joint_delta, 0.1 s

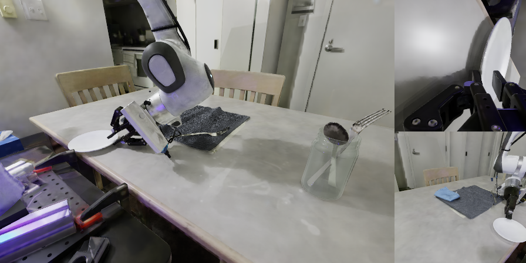R joints 11 35 -21 -135 54 107 -90, 307 76 22, -42 72 -55, -28 48 83, 21. Camera 45 -443 299, 71 55 -44, 61 -79 -1

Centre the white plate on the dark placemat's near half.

R513486499479506523503479
